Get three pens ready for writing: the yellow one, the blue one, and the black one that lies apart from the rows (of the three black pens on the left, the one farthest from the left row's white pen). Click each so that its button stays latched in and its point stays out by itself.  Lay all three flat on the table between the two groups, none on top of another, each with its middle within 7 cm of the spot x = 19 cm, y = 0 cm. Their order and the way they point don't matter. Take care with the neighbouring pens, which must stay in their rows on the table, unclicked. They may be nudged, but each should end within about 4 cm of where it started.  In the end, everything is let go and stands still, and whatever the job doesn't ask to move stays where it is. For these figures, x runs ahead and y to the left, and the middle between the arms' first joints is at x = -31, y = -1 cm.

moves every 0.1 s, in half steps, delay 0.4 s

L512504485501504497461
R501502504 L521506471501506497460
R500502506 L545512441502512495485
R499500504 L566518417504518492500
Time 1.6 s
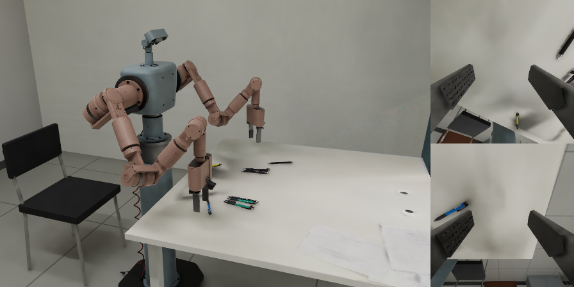C520 R482685588501600500466500406082e433652585 L551687783501600498539498408082e503654776

L573520402505522490500
L576522398505522490500e524478502
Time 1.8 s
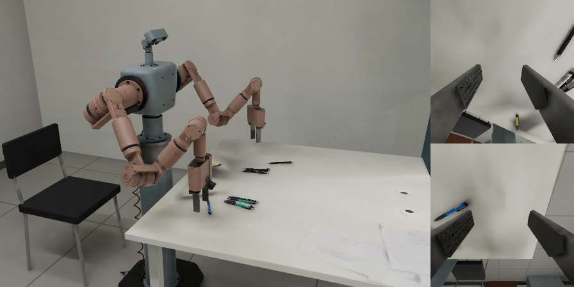C520 R482685588501600500466500406082e433652585 L553687781502600499537498407052e503654775

L574526403505522492500e534476513
L571530413505522492500
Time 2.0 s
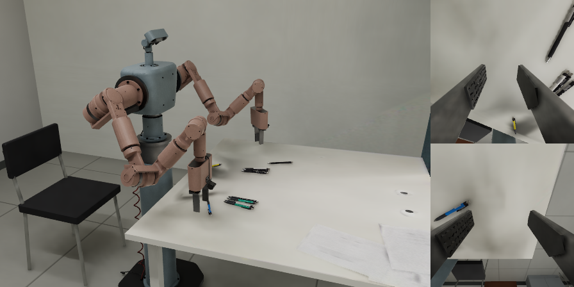C520 R482685588501600500466500406082e433652585 L559689774505600499532498405045e504652773

L541536449502512495500
L515538484
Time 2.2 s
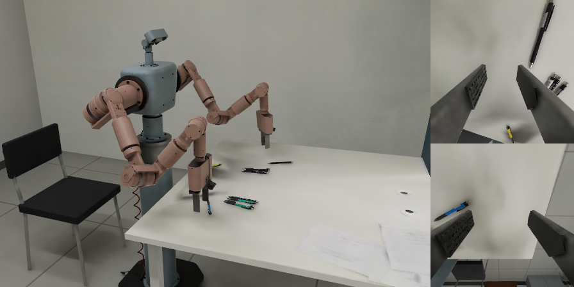C520 R482685588501600500466500406082e433652585 L567691763509600500523498403044e505650771

L504524499e506512523
L498508501e508508523
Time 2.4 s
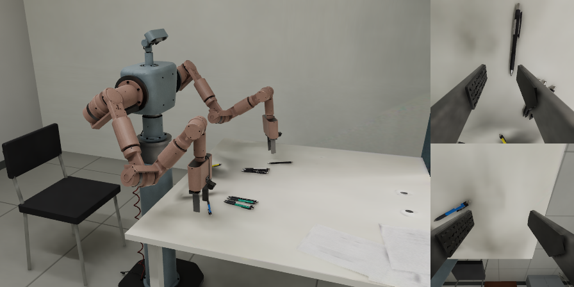C520 R482685588501600500466500406082e433652585 L575694752512599500515499401044e508647771

L498502505
L499502504
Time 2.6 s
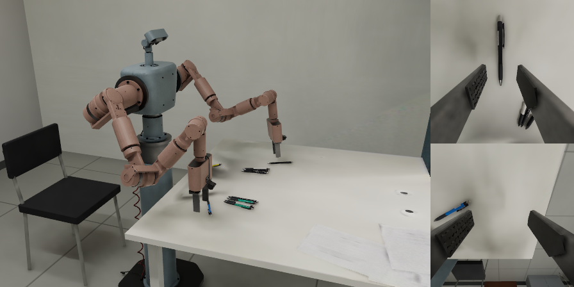C520 R482685588501600500466500406082e433652585 L579697747514599500511499401044e509645771

L499502503
hold
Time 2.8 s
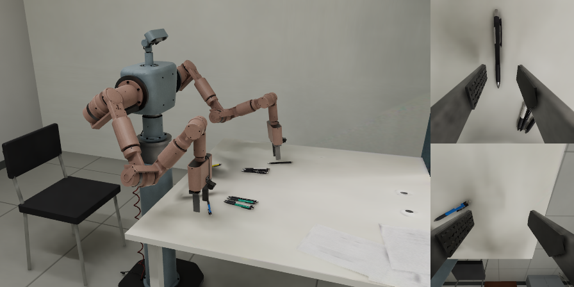C520 R482685588501600500466500406082e433652585 L579699747514599500511499401044e510646773

hold
hold
